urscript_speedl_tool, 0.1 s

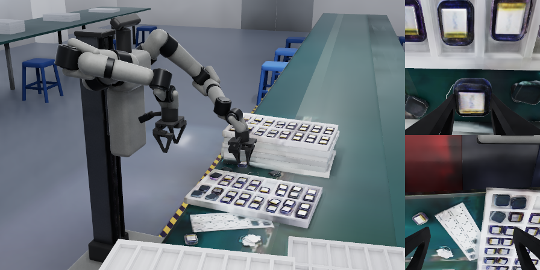R -108 589 1518, 0 100 -1, 35 1 94, 89. L 164 758 1771, 7 100 -2, -92 7 40, 36. Camera 828, 0 34 94, 100 0 0

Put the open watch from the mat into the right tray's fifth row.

speedl(in_tool([0.000, 0.000, 0.000, 0.00, 0.00, 0.00]), a=5) # right
rq_move(3) # right
speedl(in_tool([0.056, -0.121, -0.010, 0.10, -0.01, 0.00]), a=5) # left
rq_move(169) # left
